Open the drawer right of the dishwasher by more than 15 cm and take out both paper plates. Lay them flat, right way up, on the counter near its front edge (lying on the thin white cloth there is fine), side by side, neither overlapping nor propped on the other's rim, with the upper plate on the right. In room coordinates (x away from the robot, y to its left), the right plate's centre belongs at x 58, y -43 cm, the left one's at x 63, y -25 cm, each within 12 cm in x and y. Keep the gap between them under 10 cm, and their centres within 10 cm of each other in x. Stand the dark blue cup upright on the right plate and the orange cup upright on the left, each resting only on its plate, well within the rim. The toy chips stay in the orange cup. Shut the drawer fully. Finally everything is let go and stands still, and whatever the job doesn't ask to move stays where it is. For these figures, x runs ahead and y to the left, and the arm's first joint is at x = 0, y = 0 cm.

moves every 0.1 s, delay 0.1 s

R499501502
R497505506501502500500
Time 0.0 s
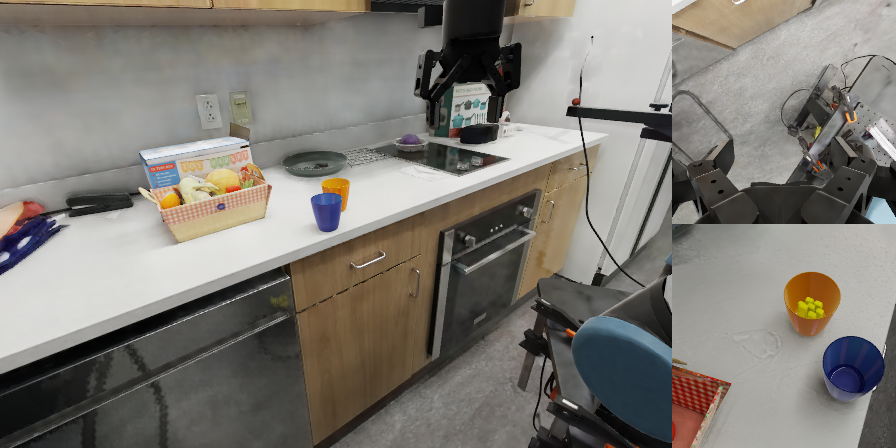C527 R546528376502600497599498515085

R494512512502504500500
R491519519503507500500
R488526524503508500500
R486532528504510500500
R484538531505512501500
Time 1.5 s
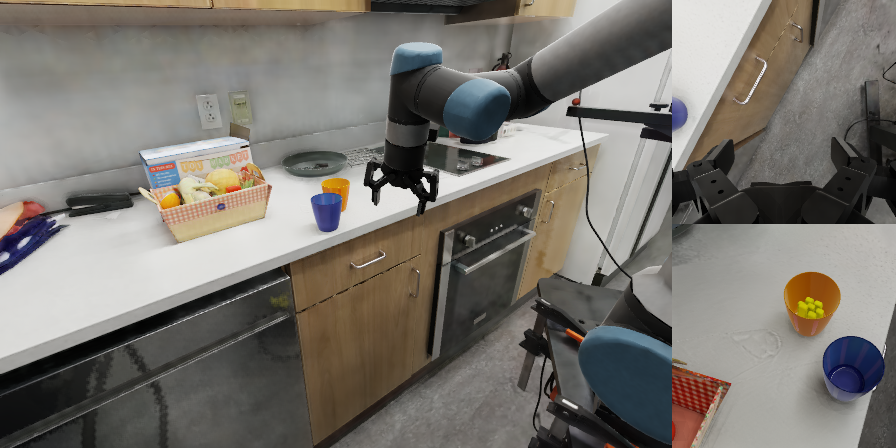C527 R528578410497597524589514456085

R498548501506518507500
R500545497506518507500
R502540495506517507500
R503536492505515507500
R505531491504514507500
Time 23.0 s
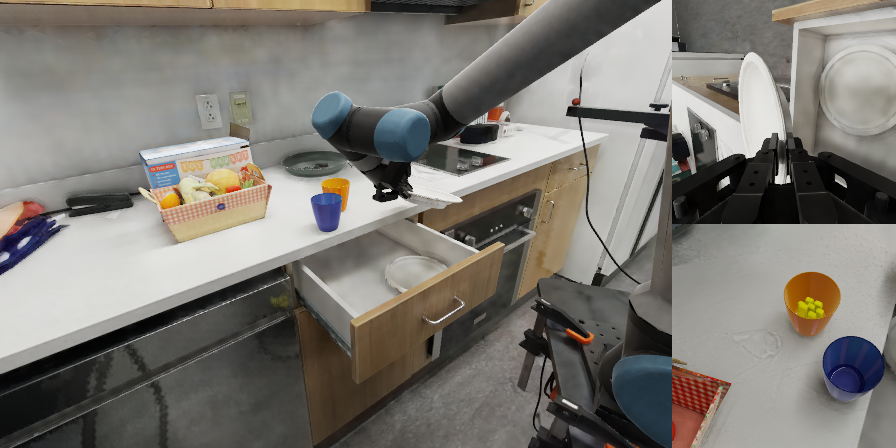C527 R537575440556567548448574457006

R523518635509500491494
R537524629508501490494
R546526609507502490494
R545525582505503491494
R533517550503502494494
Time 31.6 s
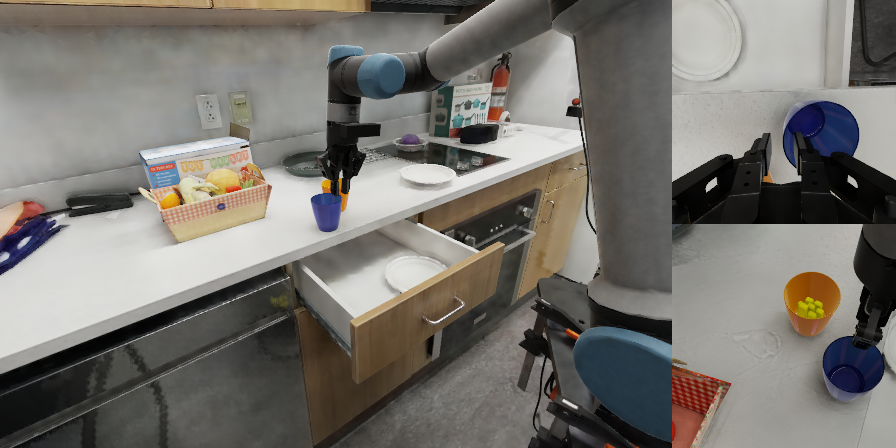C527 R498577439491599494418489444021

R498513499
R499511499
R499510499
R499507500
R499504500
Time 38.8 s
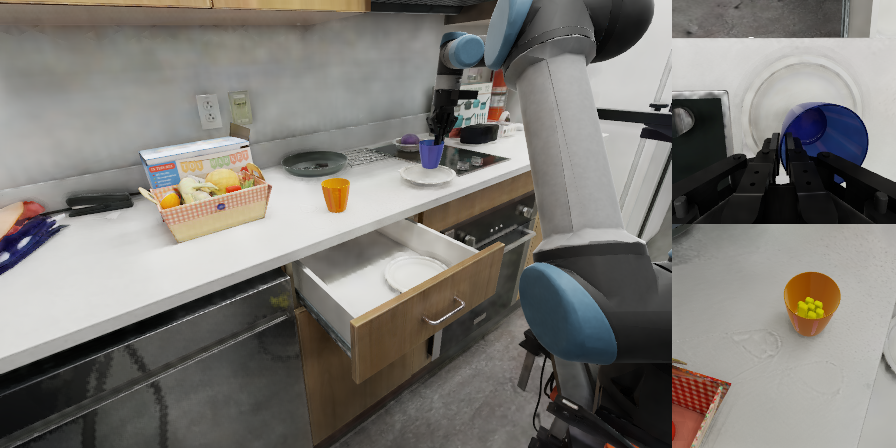C527 R580570516492599494418490444005

R497514499
R497514499
R499514499
R499513499
R499510500
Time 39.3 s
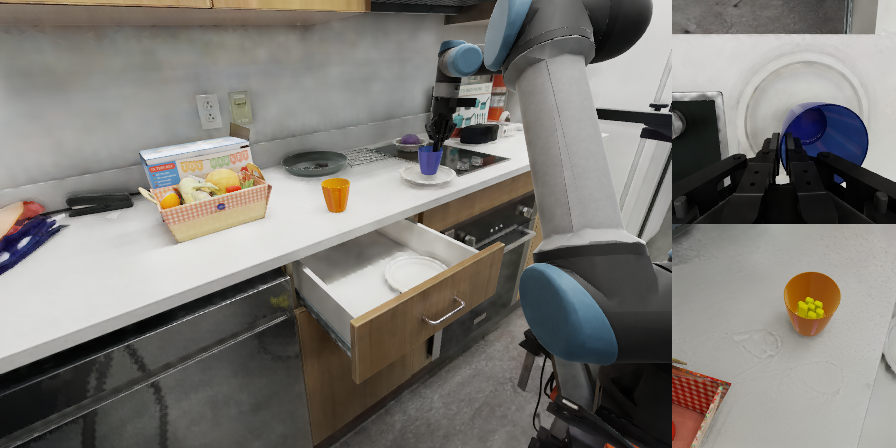C527 R579575516492599494418490444005

R499509500
R499506500
R499504499
R499502499500500500516
R500501499500500500516
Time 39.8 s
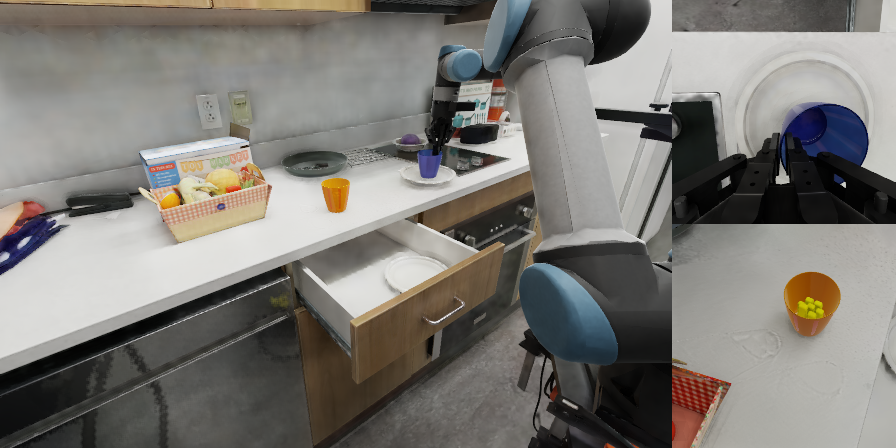C527 R579577516492599494418490444005

R500500500500500500516
R499499500500500500506
R500493500
R501487501
R501488501
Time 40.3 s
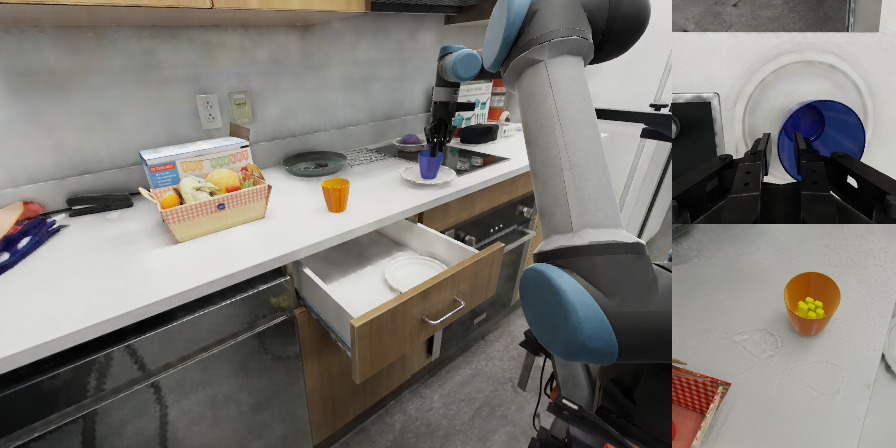C527 R579576515492599494418489444021

R502486501
R502485501
R502486501
R502486501
R502484501
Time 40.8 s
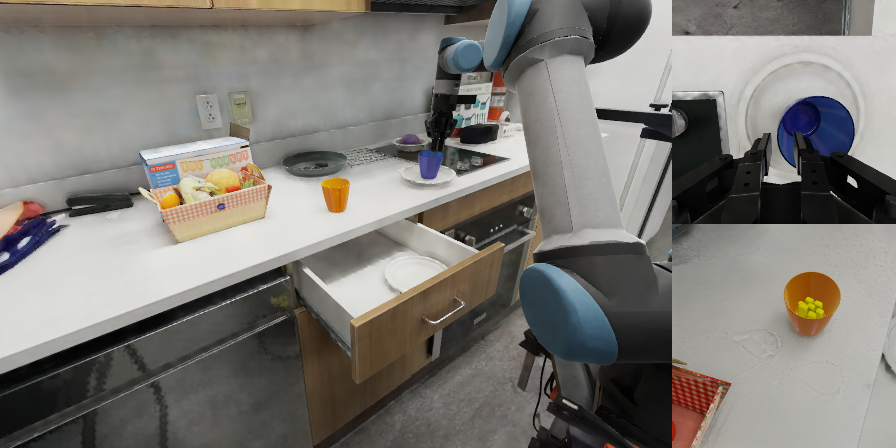C527 R579572516492599493418489444021

R502485501
R501485501
R501483501
R501484501
R502485500
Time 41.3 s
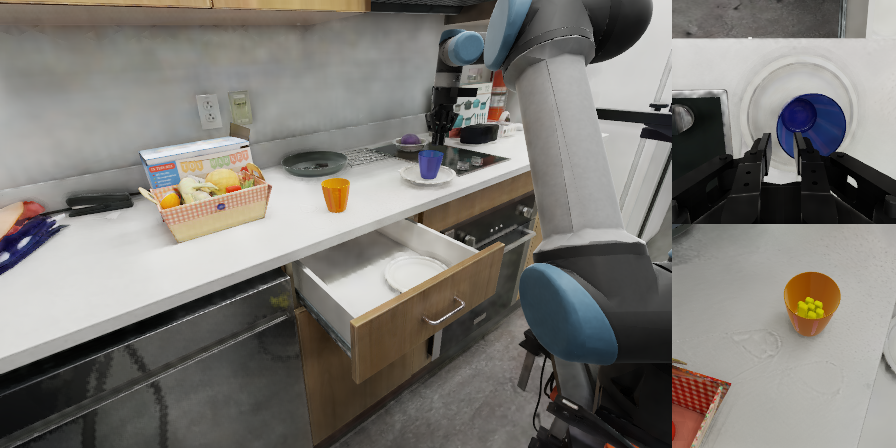C527 R579566516492599493418489444021

R501484500
R501485500
R501490501
R501495500
R501496500
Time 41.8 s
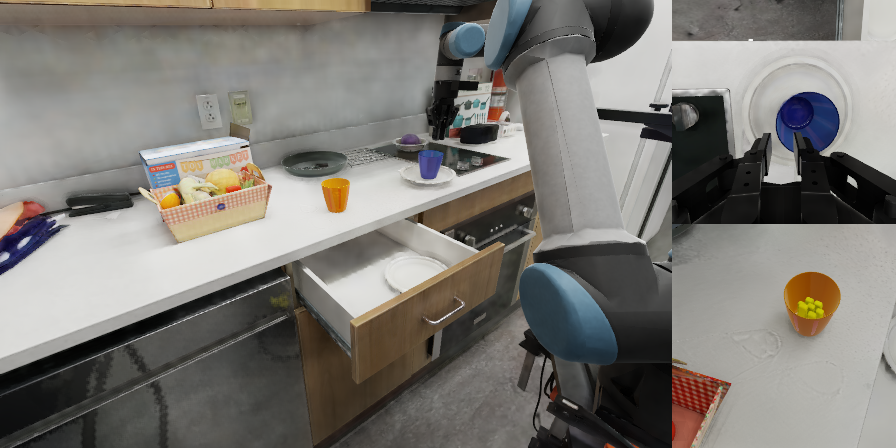C527 R579563516492599494418489444021

R501496500
R501497500
R501497500
R501498500
hold
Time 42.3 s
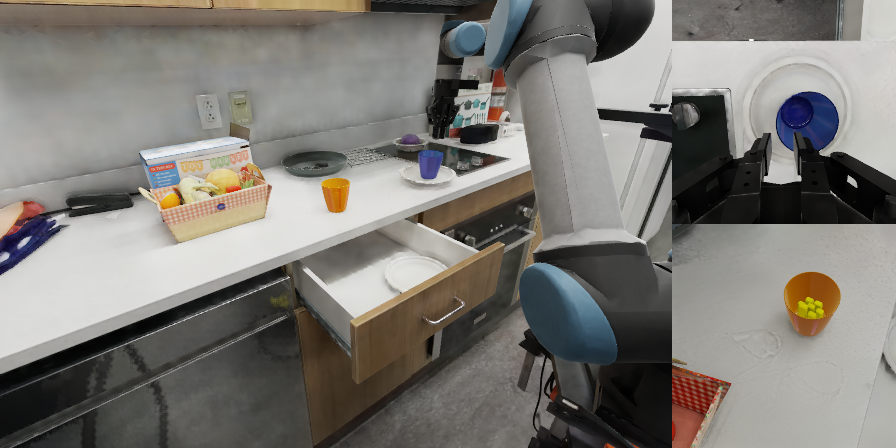C527 R579562516492599494418490444021

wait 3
R495502497499501499500
R481506486498501496500
R462513470497501490500
R444519452496501485500
R432523436497502480500
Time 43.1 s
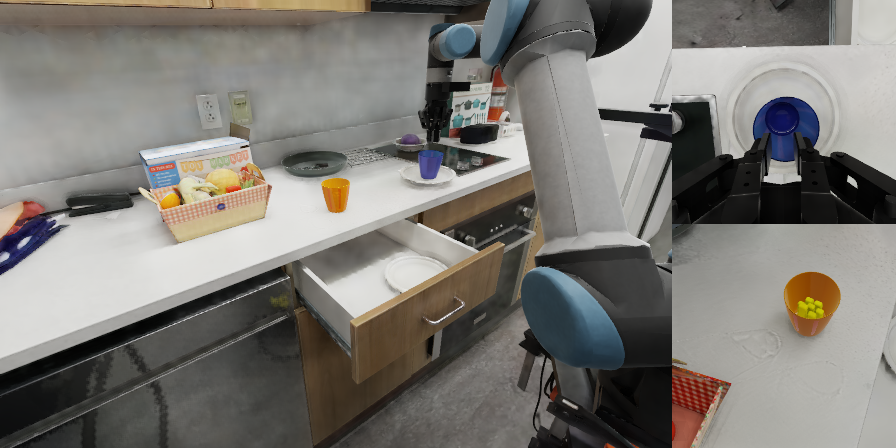C527 R571565509499600491416495446021

R428524421500502476500
R429524408504502473500
R435522399509500472500
R444518395513499473500
R455513396518497475500
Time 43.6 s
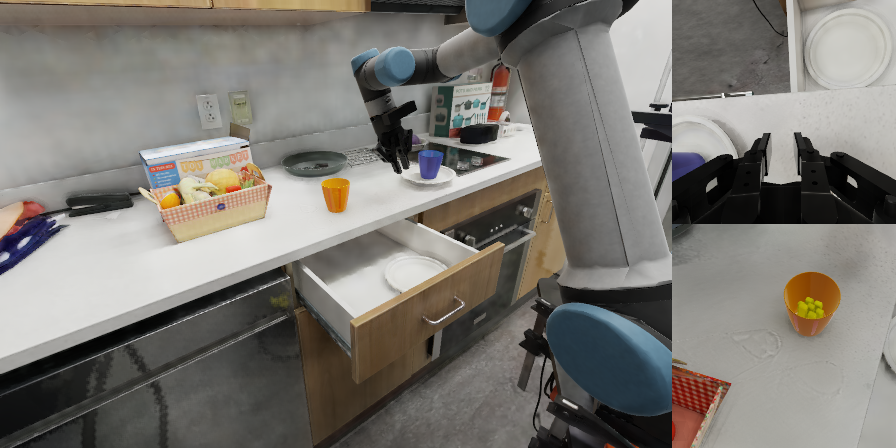C527 R538576466542591498422535449021

R467510401521496478500
R477507409523494481500
R485503420522494485500
R491501434520494490500
R495500450516495494500
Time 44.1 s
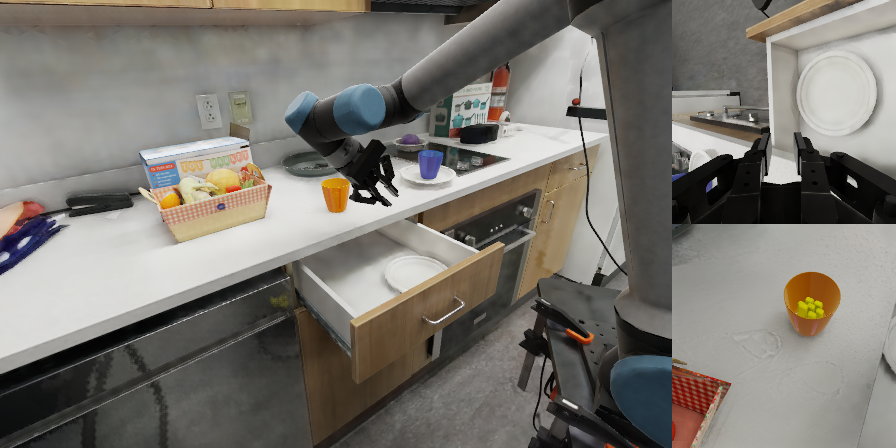C527 R528578429563572528439568460021

R498501470510496496500
R499501487504498498500
R500501496
R500501498
R500501498
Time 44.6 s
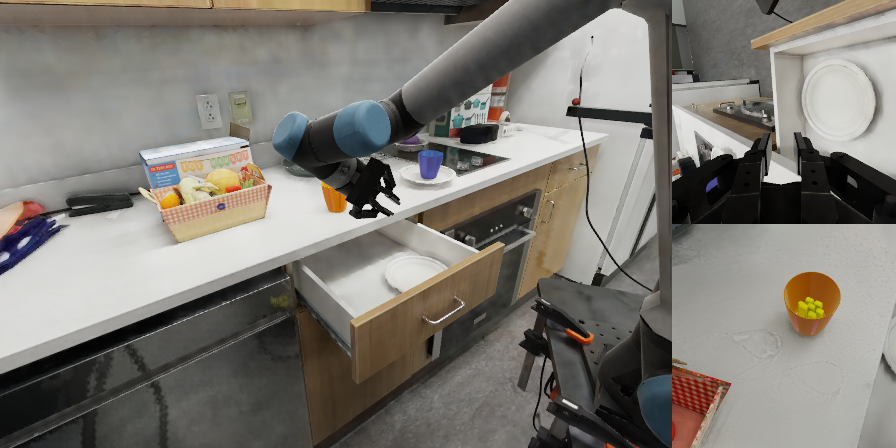C527 R528578419565566539444576466021

R500502498
R500502499
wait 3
R498512500
R493540502
R489575503
R490602501
R496608495
R502596491
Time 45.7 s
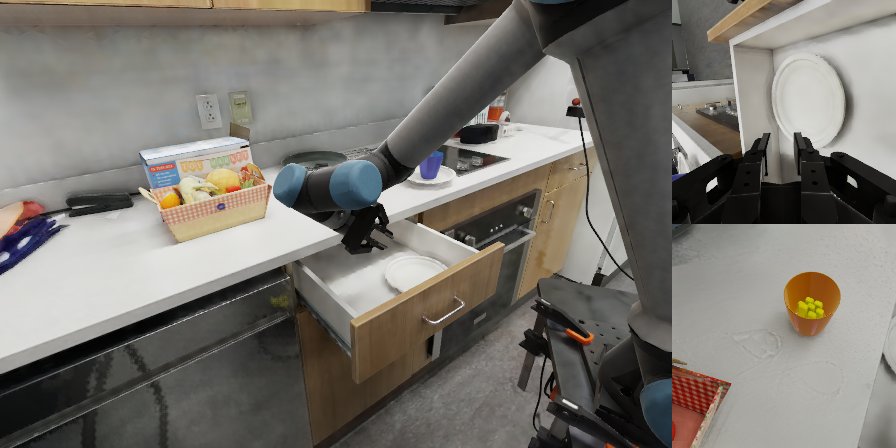C527 R524610419565566539444575466021

R504565491
R502531495
R501509498
hold
hold
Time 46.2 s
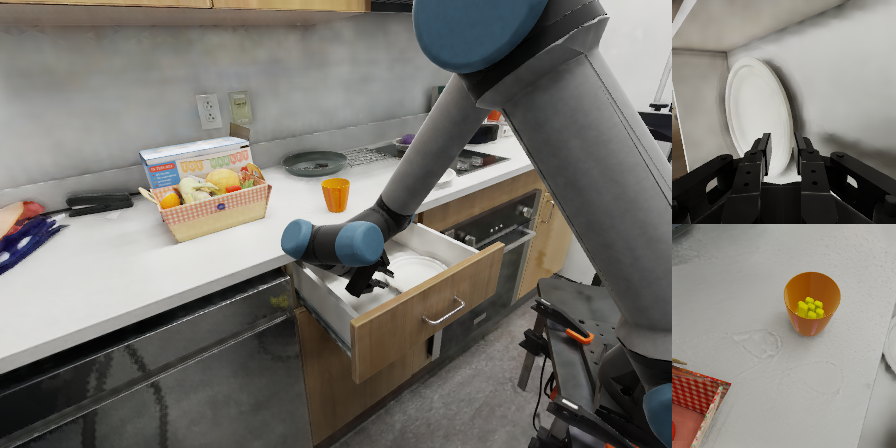C527 R525627417565566538444576466021

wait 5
R502505502
R505509504
R507513505
R508513505
R508511505
R509508505
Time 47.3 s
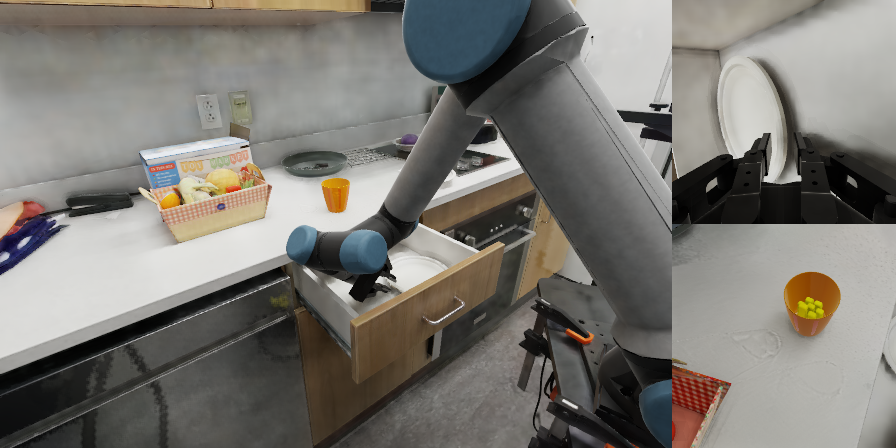C527 R528632418565566538444575466021

R510503505
R510501505
R507500504
R504499503
R502499501500500500479
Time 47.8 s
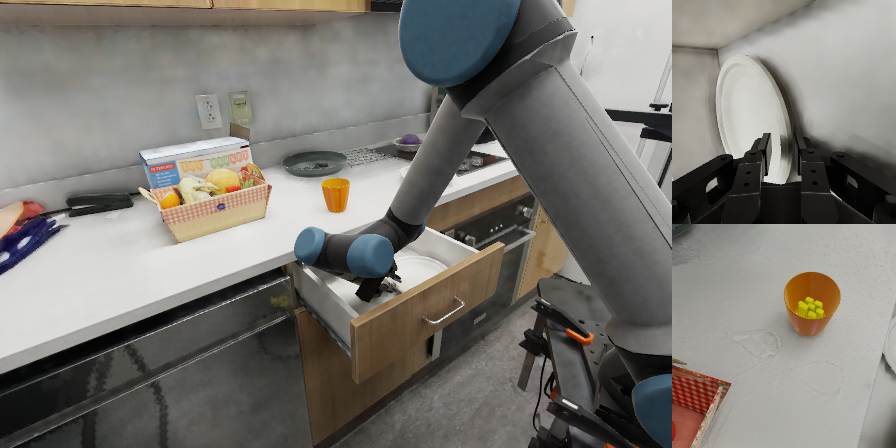C527 R531633420565566538444575466021

R502499501500500500479
R501498501500500500480
R501498501500500500489
R500492500500500500489
R500487500501500500489
